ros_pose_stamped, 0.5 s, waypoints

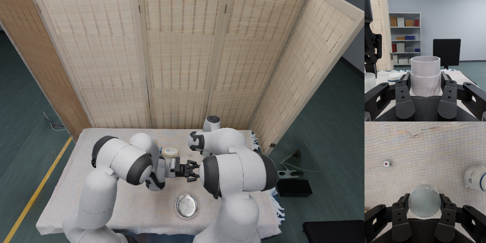R 512 -231 143, 0 -1 -100, -17 -99 1, 47. L 381 -195 154, 0 -100 0, -100 0 -1, 45. Camera -125 -69 1141, 67 0 -74, 3 -100 3
right_pose: {position: {x: 0.5125, y: -0.2314, z: 0.1425}, orientation: {x: 0.996, y: -0.084, z: -0.001, w: 0.007}}
right_gripper: {position: 0.0475}
left_pose: {position: {x: 0.3812, y: -0.1949, z: 0.1541}, orientation: {x: 0.499, y: -0.500, z: 0.503, w: 0.498}}
left_gripper: {position: 0.0453}

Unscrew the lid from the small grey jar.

right_pose: {position: {x: 0.5231, y: -0.2289, z: 0.0717}, orientation: {x: 0.996, y: -0.090, z: 0.000, w: -0.003}}
right_gripper: {position: 0.0076}
left_pose: {position: {x: 0.3812, y: -0.1949, z: 0.1541}, orientation: {x: 0.500, y: -0.500, z: 0.502, w: 0.498}}
left_gripper: {position: 0.0053}
